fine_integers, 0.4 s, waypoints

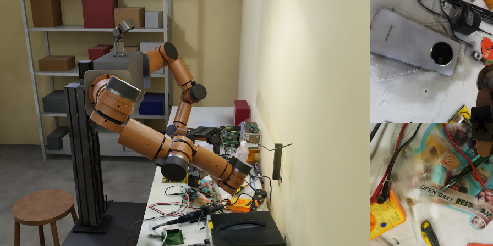R 327 -183 58, -5 13 -99, -15 -98 -12, 54, tips -95 -73 150, -106 -128 153, -82 -147 151, -37 -90 43, -19 -109 35. L 376 77 81, 15 -30 -94, 99 10 13, 30, tips -92 77 146, -102 121 144, -66 123 142, -37 90 42, -18 109 35. Camera 435 -1776 951, -10 93 -34, 99 11 0
32709,-18289,5768,-30067,2280,928,5407,-9526,-7330,14955,-10556,-12755,15330,-8224,-14668,15103,-3697,-9020,4292,-1871,-10888,3516,37566,7692,8119,19099,20720,-1687,2962,-9241,7684,14603,-10206,12077,14408,-6601,12303,14245,-3708,9048,4183,-1839,10896,3472

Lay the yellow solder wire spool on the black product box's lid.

32718,-18296,5759,-30079,2273,933,5339,-9526,-7336,14950,-10560,-12758,15330,-8225,-14669,15103,-3696,-9030,4316,-1910,-10919,3456,49267,19990,19122,11145,23861,1733,2838,-9231,7659,14627,-10220,12097,14417,-6632,12347,14257,-3709,9063,4215,-1872,10926,3432
